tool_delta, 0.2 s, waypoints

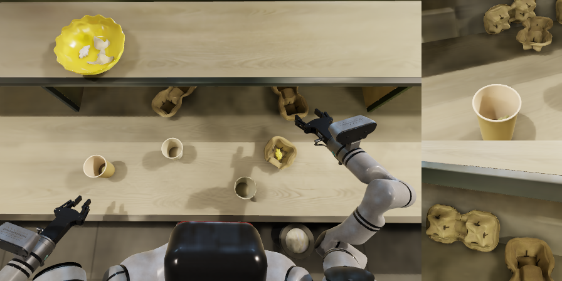R 308 675 285, -23 56 79, 96 -2 29, 64. L -403 721 20, 23 64 74, 95 2 -31, 26. Camera 858, -1 96 29, 100 1 0

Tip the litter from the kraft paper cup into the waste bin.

L506500507500500500510
